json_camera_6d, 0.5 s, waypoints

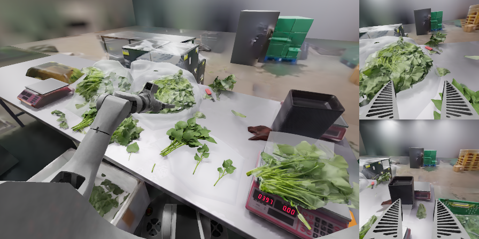R 684 64 306, 31 -28 91, 94 21 -26, 81. L -89 -97 827, 33 -12 94, 90 34 -28, 119. Base. Camera 659, 0 -78 -63
{"right": {"position": [0.684, 0.064, 0.306], "rotation": [0.115, -0.936, -0.334, 0.942, 0.209, -0.261], "gripper": 0.081}, "left": {"position": [-0.089, -0.097, 0.827], "rotation": [0.286, -0.932, -0.222, 0.899, 0.342, -0.275], "gripper": 0.119}, "base": [0.000, 0.000, 0.000]}

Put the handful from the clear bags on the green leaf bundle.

{"right": {"position": [0.684, 0.064, 0.306], "rotation": [0.115, -0.936, -0.333, 0.942, 0.209, -0.262], "gripper": 0.082}, "left": {"position": [-0.053, 0.104, 0.772], "rotation": [0.608, -0.792, -0.056, 0.602, 0.507, -0.617], "gripper": 0.119}, "base": [0.000, 0.000, 0.000]}
